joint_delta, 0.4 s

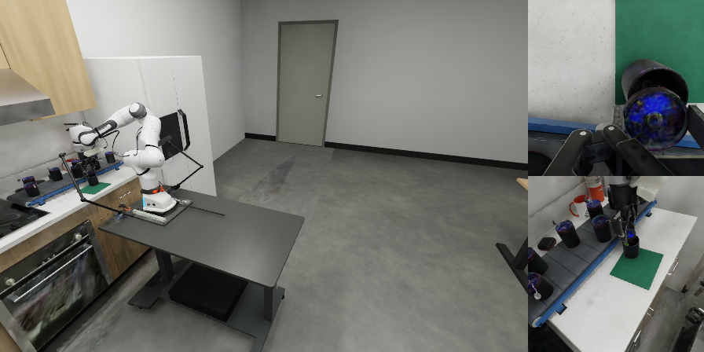R joints 106 -45 -97 -123 -48 117 26, 531 35 276, -5 6 -100, -16 98 7, 60. Camera -1264 1089 1081, 33 -83 -45, -93 -37 0

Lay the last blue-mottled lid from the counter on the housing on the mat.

R478536524452478528530460
